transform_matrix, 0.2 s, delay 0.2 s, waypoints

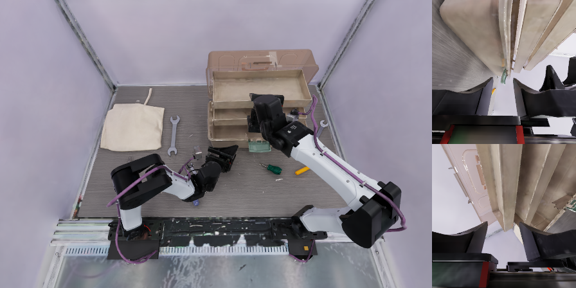R 377 -131 274, 88 -5 -48, -48 3 -88, 80. L 285 -67 106, 90 -38 -19, 18 -8 98, 50. Camera -112 -5 864, 49 1 -87, 0 -100 -1
right matrix: -0.056 -0.477 0.877 0.377 -0.998 0.027 -0.048 -0.131 -0.001 -0.879 -0.477 0.274; gripper: 0.080
left matrix: 0.390 0.177 0.904 0.285 0.921 -0.083 -0.381 -0.067 0.008 0.981 -0.195 0.106; gripper: 0.050

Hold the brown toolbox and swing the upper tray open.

right matrix: -0.046 -0.515 0.856 0.373 -0.999 0.024 -0.039 -0.128 0.000 -0.857 -0.515 0.260
left matrix: 0.392 0.172 0.904 0.304 0.920 -0.086 -0.383 -0.077 0.012 0.981 -0.192 0.116; gripper: 0.060
